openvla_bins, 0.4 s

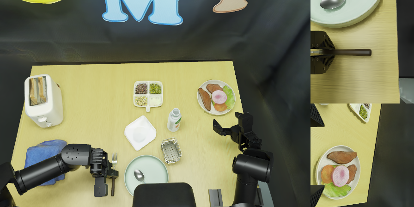R 323 59 1154, -28 -45 85, 95 -28 16, 108. L -199 341 1149, 16 42 89, -99 11 13, 11. Camera 1205, 1 -44 -90

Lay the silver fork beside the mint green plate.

128 128 128 128 128 128 255 128 127 128 129 127 128 62
